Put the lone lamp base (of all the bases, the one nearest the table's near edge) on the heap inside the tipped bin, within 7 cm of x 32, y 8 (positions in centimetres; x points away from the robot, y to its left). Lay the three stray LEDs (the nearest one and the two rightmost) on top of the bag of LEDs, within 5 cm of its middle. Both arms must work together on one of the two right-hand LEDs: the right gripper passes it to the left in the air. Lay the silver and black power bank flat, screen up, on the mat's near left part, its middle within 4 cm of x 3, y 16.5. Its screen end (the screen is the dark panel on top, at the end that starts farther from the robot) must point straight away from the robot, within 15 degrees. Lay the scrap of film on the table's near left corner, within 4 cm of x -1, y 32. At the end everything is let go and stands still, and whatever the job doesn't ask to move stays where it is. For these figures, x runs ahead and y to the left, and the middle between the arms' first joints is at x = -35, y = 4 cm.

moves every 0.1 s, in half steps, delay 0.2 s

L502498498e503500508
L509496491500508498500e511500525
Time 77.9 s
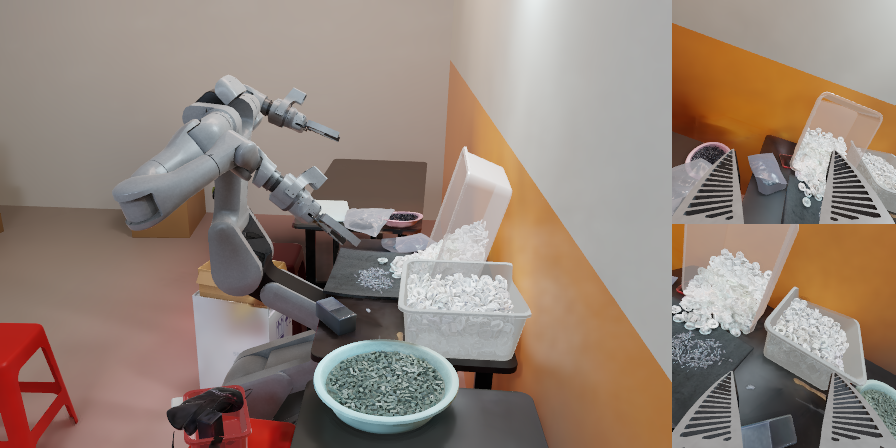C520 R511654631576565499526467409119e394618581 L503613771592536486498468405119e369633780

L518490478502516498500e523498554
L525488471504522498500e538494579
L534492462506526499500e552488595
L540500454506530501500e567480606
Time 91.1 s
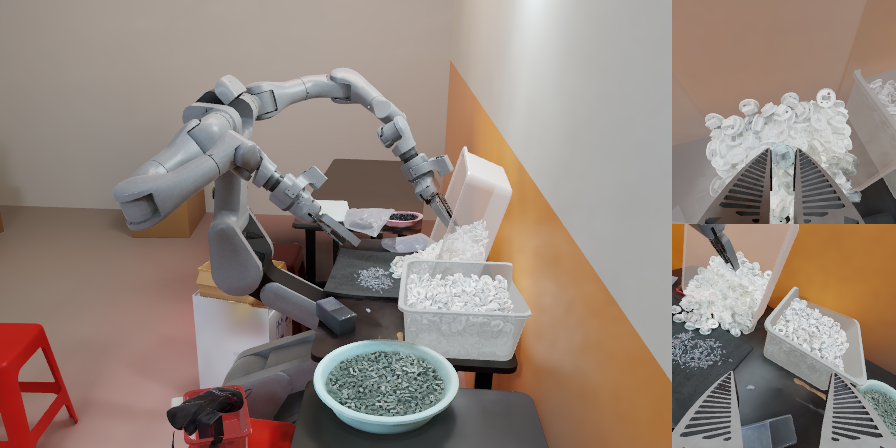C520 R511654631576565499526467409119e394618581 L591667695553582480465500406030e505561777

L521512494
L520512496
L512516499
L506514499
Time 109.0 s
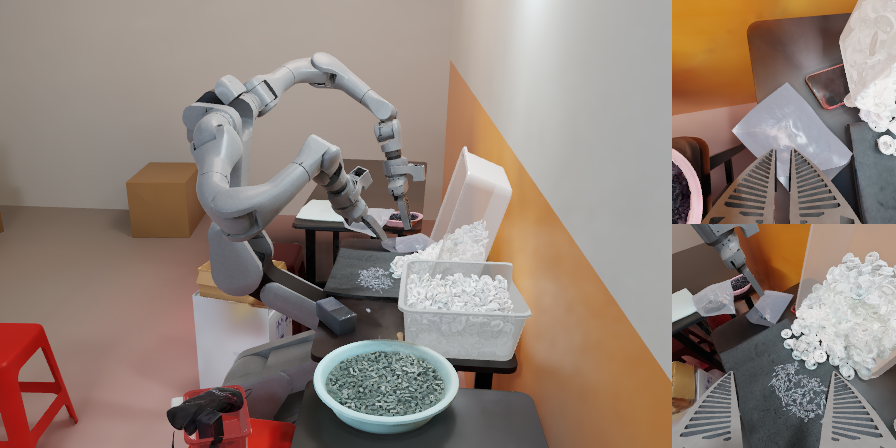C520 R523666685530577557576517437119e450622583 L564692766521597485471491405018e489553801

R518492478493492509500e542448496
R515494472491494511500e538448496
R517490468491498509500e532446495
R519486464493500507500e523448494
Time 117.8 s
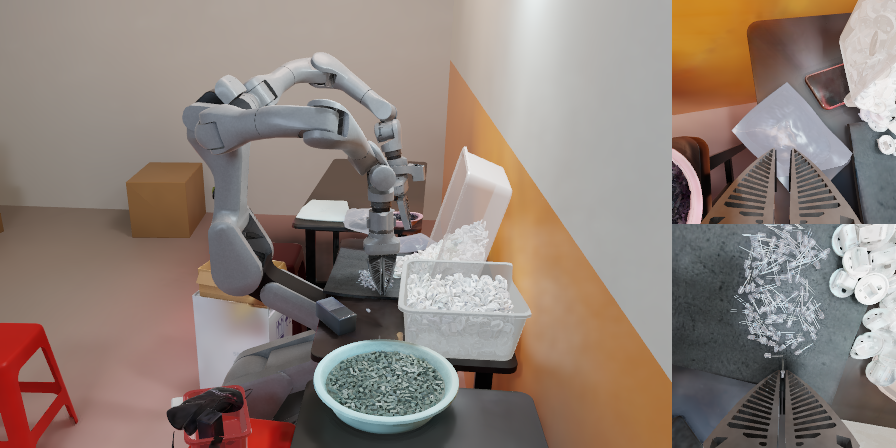C520 R533704659503599490599499511004e492580610 L564692766521597485471491405018e489553801

R500490500500500500504
R500480500
R500472500
R500470500
R500470500
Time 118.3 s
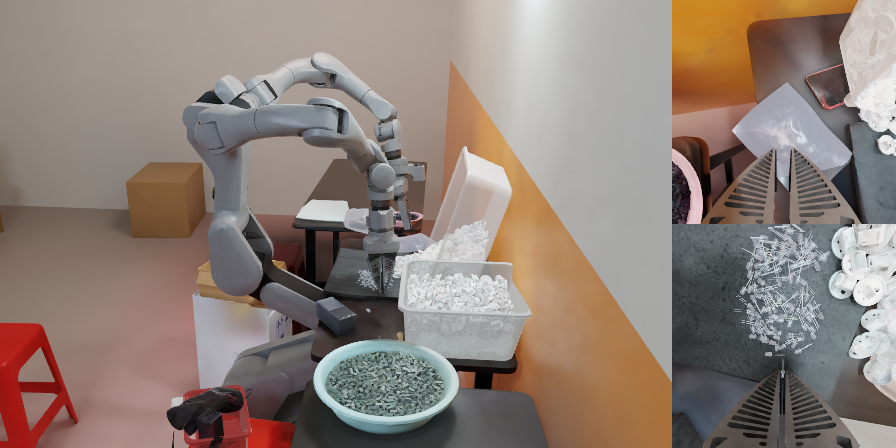C520 R533701659503599489599499511004e492579610 L564692766521597485471491405018e489553801

R500470502
R500480502
R500490502
R500494502
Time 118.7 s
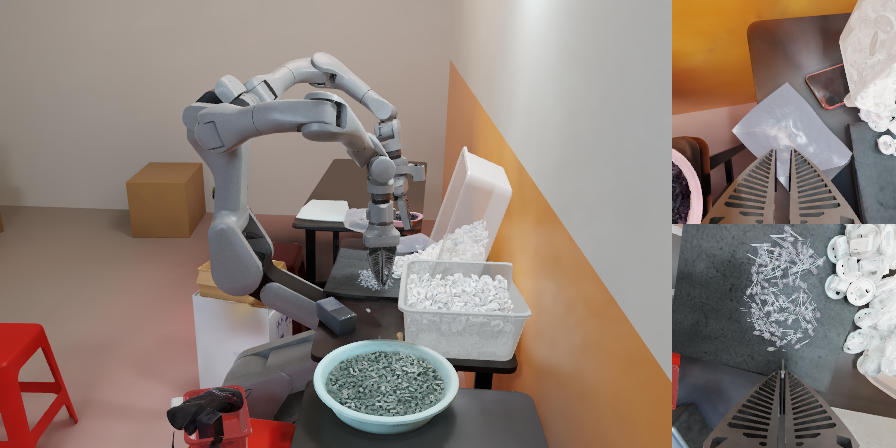C520 R533697659503599489599499512004e491576609 L564692766521597485471491405018e489553801

R500494502
R500494502
hold
hold
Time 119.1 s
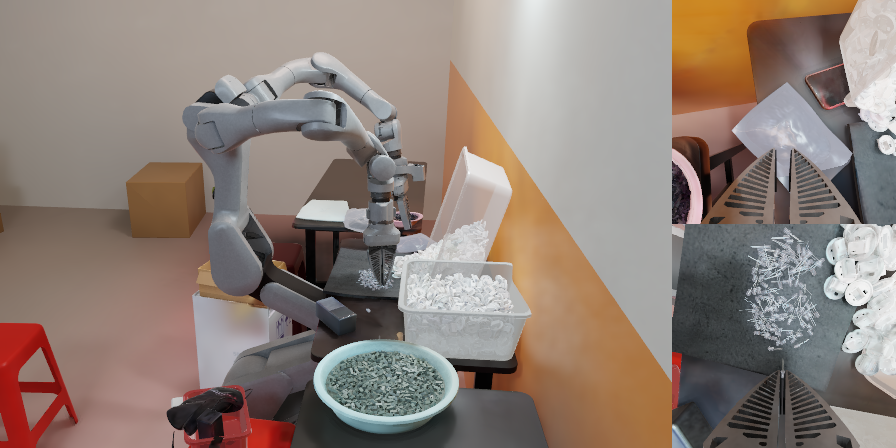C520 R533697659503599489599499511004e491576609 L564692766521597485471491405018e489553801

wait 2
R503500506502498500500e498500496
R510500523508494497500e497500494
R521498548516486494500e495498490
R527494572523476492500e493498487
R527488590527470491500e490496483
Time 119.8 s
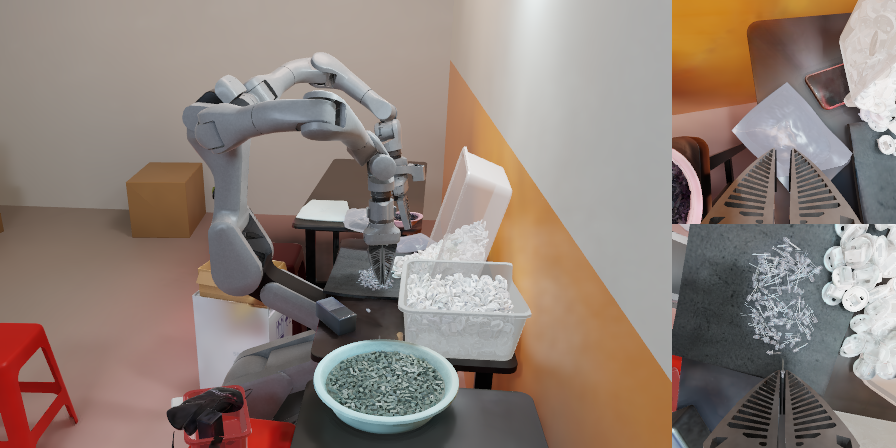C520 R535696664504600495599497515004e490575608 L564692766521597485471491405018e489553801

R520482601531468491500e488498481
R513472607535464488500e486498479
R501462610535462488500e486496477
R487452612535460490500e486496479
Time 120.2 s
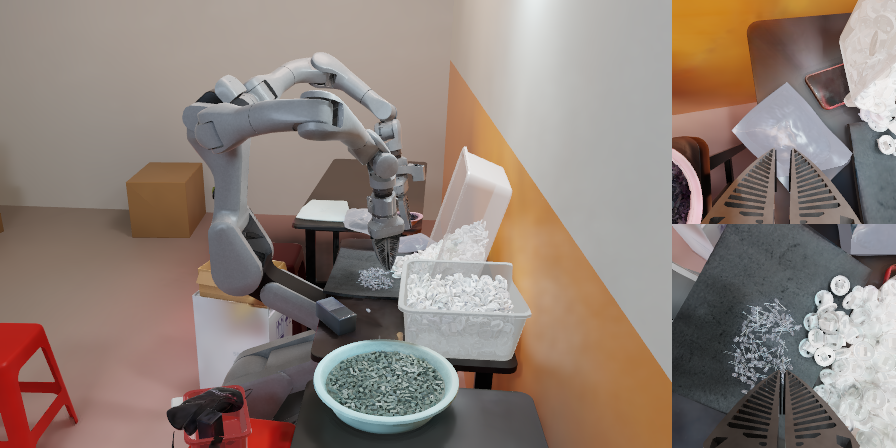C520 R539691687510597522591482538004e488575604 L564692766521597485471491405018e489553801

R472446605535460490500e486498479
R461442594533462493500e484498480
R454442581532464495500e486498481
R452446565528468495500e486498483
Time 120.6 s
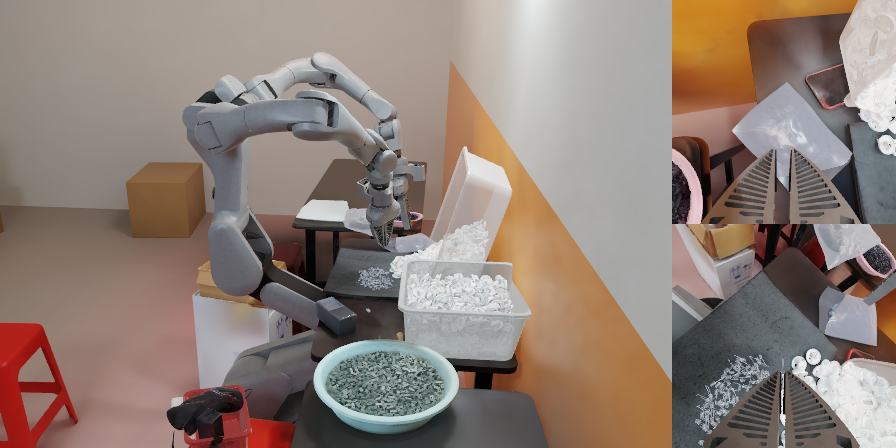C520 R533679709506588547577466554004e485574601 L564692766521597485471491405018e489553801

R454454547522474496500e488498485
R461466532516480496500e491500489
R474482517510486497500e493500493
R486494505504494500500e498500496
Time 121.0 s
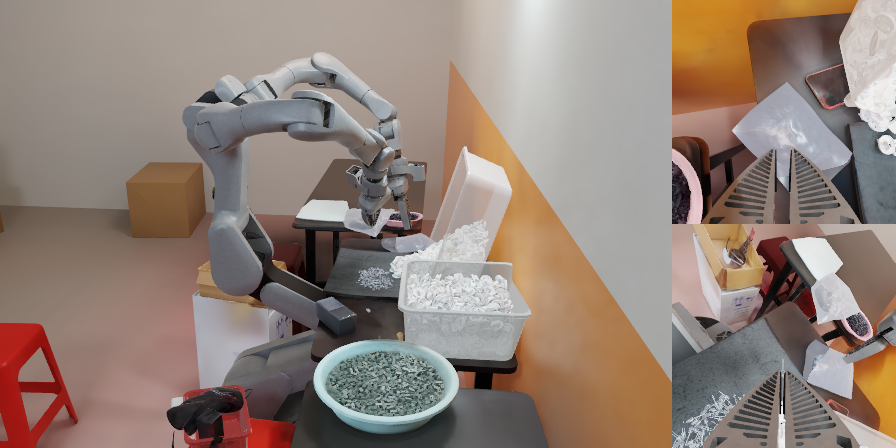C520 R526670718499580560566455561004e483574598 L564692766521597485471491405018e489553801

R496502500
hold
R496502498
R496502500
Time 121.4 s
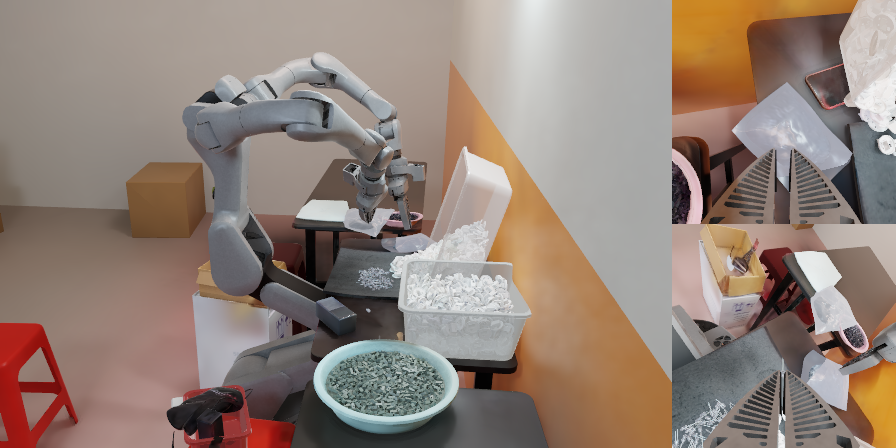C520 R525669718499580561565455561004e483574598 L564692766521597485471491405018e489553801

R496504500
R496504498
hold
hold
hold
